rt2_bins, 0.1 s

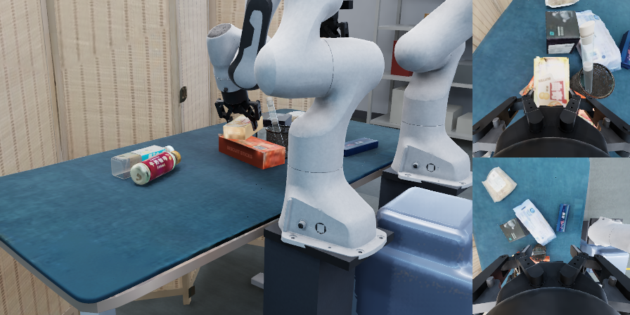R 322 -250 300, -3 -2 -100, -100 -2 3, 85. L 476 -54 92, 13 -43 -89, -94 -35 3, 65. Camera -563 1081 481, 65 -69 -30, -73 -69 0

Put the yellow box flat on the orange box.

0 128 128 128 128 128 128 0 128 128 128 128 128 128 182
